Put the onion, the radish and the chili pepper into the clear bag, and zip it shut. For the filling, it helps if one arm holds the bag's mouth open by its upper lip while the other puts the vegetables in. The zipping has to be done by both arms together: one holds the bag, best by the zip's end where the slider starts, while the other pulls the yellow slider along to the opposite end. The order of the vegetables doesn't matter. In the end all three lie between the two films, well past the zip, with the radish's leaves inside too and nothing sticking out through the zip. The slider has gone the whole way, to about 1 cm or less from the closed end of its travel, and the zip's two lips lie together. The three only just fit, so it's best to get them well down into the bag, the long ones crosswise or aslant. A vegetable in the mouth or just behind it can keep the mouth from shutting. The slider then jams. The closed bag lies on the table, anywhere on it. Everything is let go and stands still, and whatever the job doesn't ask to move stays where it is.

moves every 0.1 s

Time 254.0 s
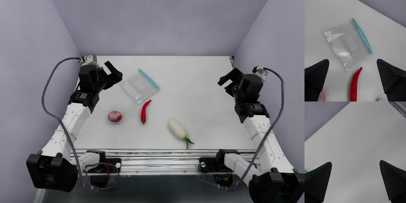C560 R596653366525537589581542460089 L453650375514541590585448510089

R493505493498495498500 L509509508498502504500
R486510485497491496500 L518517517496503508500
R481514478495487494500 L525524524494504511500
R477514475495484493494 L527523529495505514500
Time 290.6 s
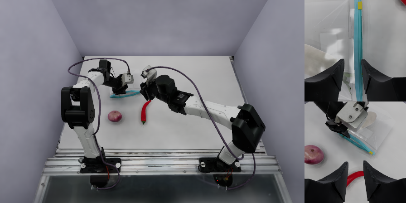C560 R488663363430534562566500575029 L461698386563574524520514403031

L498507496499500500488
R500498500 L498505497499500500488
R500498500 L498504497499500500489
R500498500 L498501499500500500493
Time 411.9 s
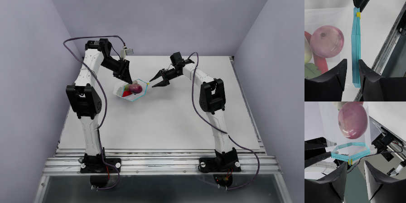C560 R500676383409535479540568438033 L474664376576564499551439439022

R503485501505500502500
R503485502505500502500
R503485502505500502500
R502485501505500501500
R501486500505500501500
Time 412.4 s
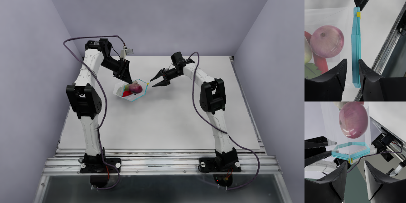C560 R500676383408535480539569439033 L474664376576564499551439439022

R500486500504500501500
R499490500
R499496500
R499502501
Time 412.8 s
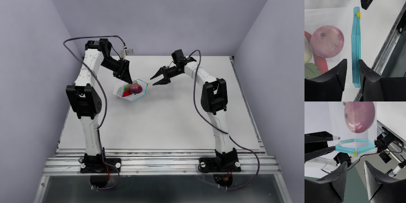C560 R501672383408534481539571442033 L474664376576564499551439439022

R499504501
R499504501
R499504501
R499504501
R499504501
R499504501
R499503501
R499503501
R496505501
R494507501
R491509502
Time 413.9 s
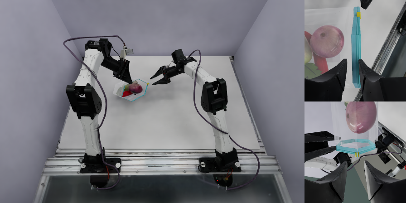C560 R500671383408534482538573443033 L474664376576564499551439439022

R491511503
R492512501
R490514501497500498500
R490517501497500498500
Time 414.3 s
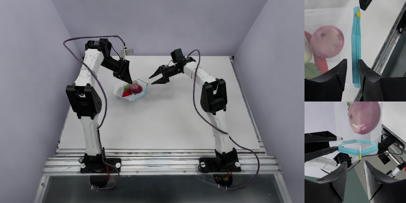C560 R499671384407533482537574444033 L474664376576564499551439439022

R491517502497500498500
R491520501496501497500
R490522502496501497500
R491521502496501497500
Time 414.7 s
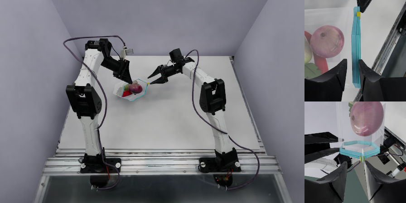C560 R497671384407533482537574444033 L474664376576564499551439439022

R493521501496501497500
R495521501496501497500
R496519501496501497500
R496519500496501497500
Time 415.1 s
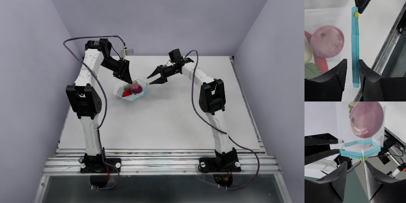C560 R496671384407533482537574444033 L474664376576564499551439439022

R497519500496501497500
R497518500496500497500
R498515499496500498500
R499511498497500498500
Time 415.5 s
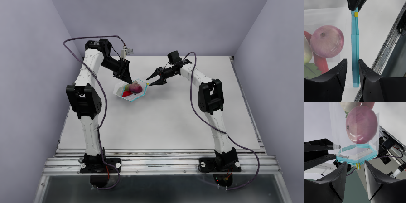C560 R495676385408534482538572442033 L474664376576564499551439439022

R500502499
R502497499
R503497499
R502496499
R502496499
R502497499
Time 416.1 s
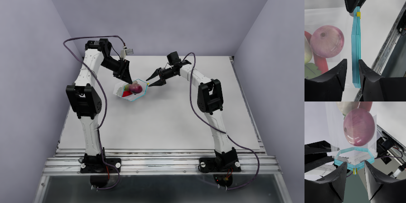C560 R495677384408535481539571441033 L474664376576564499551439439022

R502496499
R502497499
R501496499
R500495500
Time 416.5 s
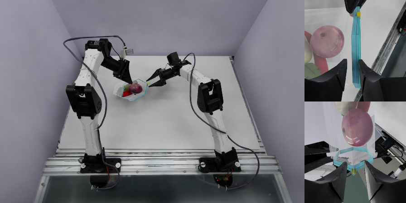C560 R495678384408535481539570440033 L474664376576564499551439439022

R500494500
R500494500
R501494500501500501494
R501493500501500501494
R501494500501500501488
R501494499501500501492
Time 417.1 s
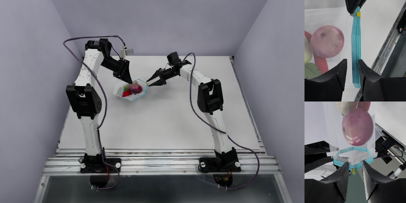C560 R495677384408535481539570441024 L474664376576564499551439439022

R500495499501500501494
R500497499
hold
hold
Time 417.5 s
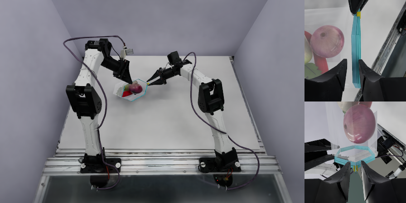C560 R495676383408535481539571441021 L474664376576564499551439439022

hold
hold
hold
hold
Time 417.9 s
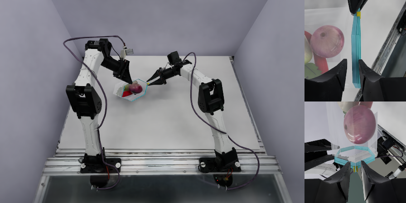C560 R495676384408534481539571442021 L474664376576564499551439439022

hold
hold
R501501500500499500495
R502501501500499500495
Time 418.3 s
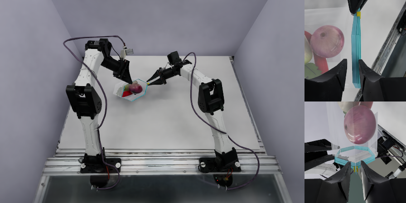C560 R495676384408534481539571441018 L474664376576564499551439439022

R502501501500499500480
R501500501500499500483
R501500502501499500491
R501500502501499500494
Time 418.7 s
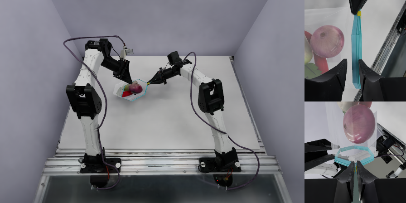C560 R495675383408535481539570440006 L474664376577564498550439439022

R500501502501500501494
R499504501501500501494
R499506501 L499502501
R499506501 L499502501
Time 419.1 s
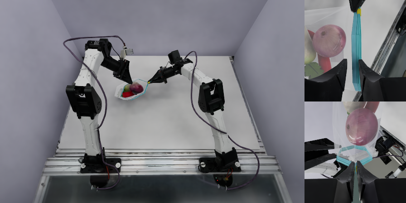C560 R496674384408535482538572442006 L475664376577564498550438439022

R499506500 L499502501
R499506500 L499502501
R500506499
R501506499497500499494
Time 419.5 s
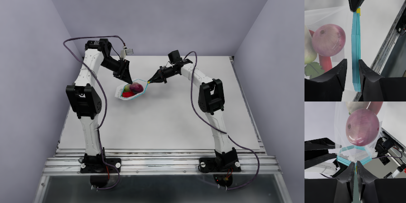C560 R496674385408534482538574444006 L474664376577564498550438439022

R501506499497500498494
R501505498496500498494
R500505498496500498494
R501505499497500498494
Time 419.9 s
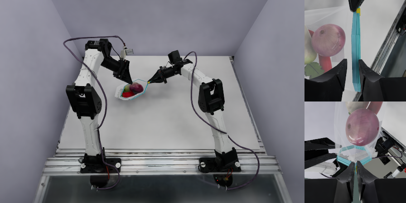C560 R496674384407533482538573443006 L475664376577564498550438440022

R501505499497500498494
R501504500498500498494
R500504500
R500504501
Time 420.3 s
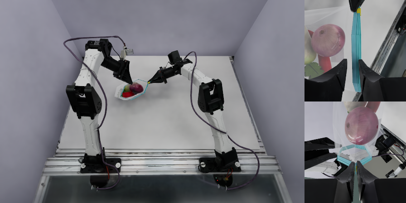C560 R496674384408533480538571441006 L475664376577564498550438440022

R500504501
R500504501
R500504502
R500504502
R500504502501501499514
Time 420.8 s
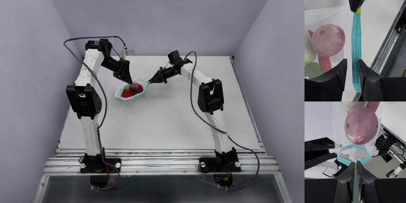C560 R496674384408533480538571441007 L475664376577564498550438440022

R500504502501501499511
R500504501501501499510
R500498500
R500496499
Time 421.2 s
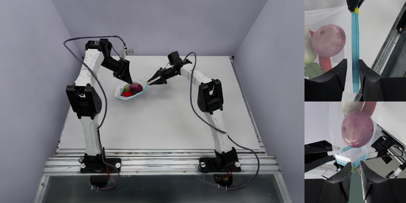C560 R496677385408535481539570440018 L475664376576565499551439439022

R500496499
R500495500
R501494500
R501493500
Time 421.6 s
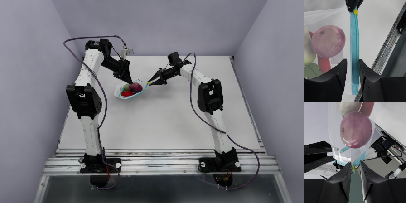C560 R496678384408535481539570441018 L475664376576565499550439439022

R500493500
R500493500
R500493500
R500493500
R500493500
R500493500
R500493500
R499494500
R500494500
R500494500
R500494500
R499494500
R500494500
R500495501
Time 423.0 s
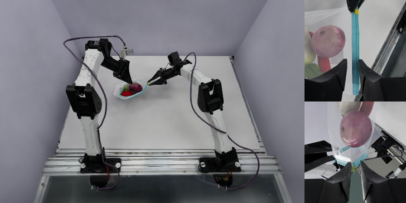C560 R496677384408535481539570440018 L474664376576565499551439439022

R500495501
R499496501
R499497500
hold
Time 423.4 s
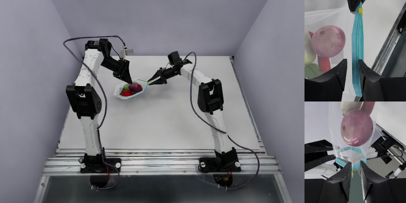C560 R496677384408535481539571441018 L474664376576565499551439439022

hold
hold
R501499499
R501499499
R501500499501500500482
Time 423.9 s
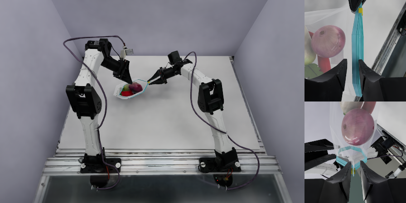C560 R496675384408535481539571441014 L474664376576565499551439439022

R501502498500500500482
R501504498500500500489
R501505499499500500494
R501505498499500500494
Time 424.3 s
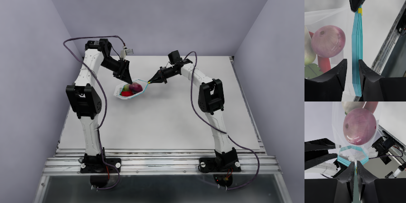C560 R496675384408534482538572442006 L474664376577564499550439439022

R501505499499500500494
R501505499
R500505499
R500505499
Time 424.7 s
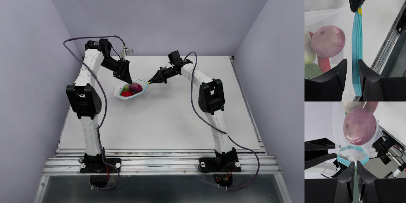C560 R496675384408534482538572442006 L474664376577564498550438439022

R500505499
R501504499
R500504499
R500504499
R500504500
R500503500
R500503500
R500503500
R500503500
R500503500
R500503500
R501503500
R501503500
R500503500
R500503500499500499514
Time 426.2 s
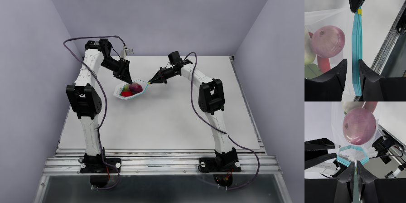C560 R496675384408534481538572442007 L474664376577564498550438439022

R500503500499500499510
R500502500499500499509
R500501502
R499501502
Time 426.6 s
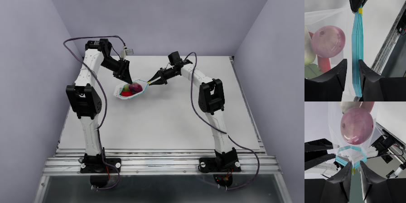C560 R496676383408535481539570440017 L474664376576564498550439439022

R499500502
R499500503
R500500504
R500500504
R499501503
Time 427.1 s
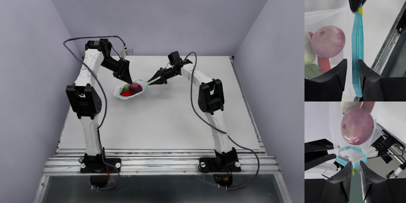C560 R496676384408535481539570440017 L474664376576564498550439439022

R499500502
R499500502
R499499502
hold
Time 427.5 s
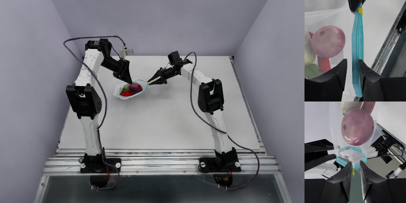C560 R496676384408535481539570441017 L474664376576564498550439439022

hold
hold
hold
hold
R500500500500500500483
